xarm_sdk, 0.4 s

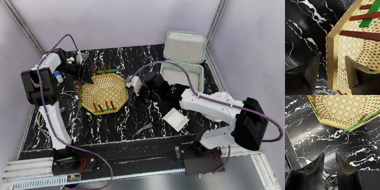R 212 -9 164, 32 73 -60, 91 -41 0, 22. L 428 249 78, 12 -72 -68, -51 -63 58, 50. Camera -179 -18 848, 53 -3 -85, -9 -100 -1
right.set_servo_cartesian([212.1, -9.3, 163.8, 179.9, -52.9, 66.1])
right.set_gripper_position(217)
left.set_servo_cartesian([427.6, 248.6, 78.3, 139.7, -26.4, -18.2])
left.set_gripper_position(485)

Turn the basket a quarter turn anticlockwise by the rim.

right.set_servo_cartesian([212.1, -9.3, 164.0, 179.9, -53.0, 66.1])
left.set_servo_cartesian([428.0, 248.9, 76.3, 139.7, -25.8, -18.1])
left.set_gripper_position(450)
